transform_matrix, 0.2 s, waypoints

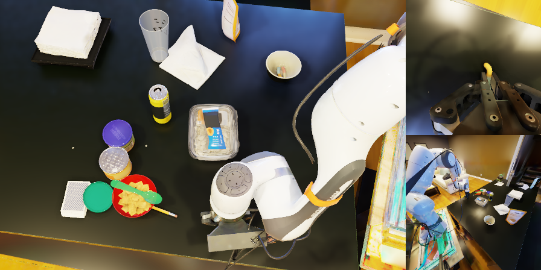R 486 354 14, -1 0 -100, 89 46 -1, 12. Camera 463 601 1011, 16 -43 -89, -93 -36 1
matrix: -0.461 0.888 -0.008 0.486 0.888 0.461 0.002 0.354 0.005 -0.006 -1.000 0.014; gripper: 0.012

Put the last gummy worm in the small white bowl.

matrix: -0.462 0.887 -0.008 0.485 0.887 0.462 0.002 0.351 0.005 -0.006 -1.000 0.037; gripper: 0.000
